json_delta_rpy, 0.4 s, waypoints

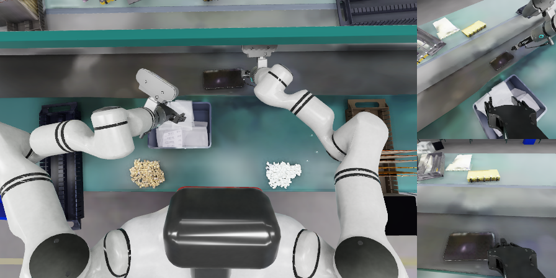R 507 -146 40, 48 3 -88, 6 -100 1, 0. L 331 124 151, 35 -16 -92, -55 -83 -6, 63. Camera 155 -5 822, 12 2 -99, 0 -100 -2

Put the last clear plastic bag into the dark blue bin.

{"left": {"position": {"x": 9.1, "y": 5.0, "z": -0.5}, "rotation": {"roll": 2.1, "pitch": -2.9, "yaw": -25.5}, "grip": 0.99}}
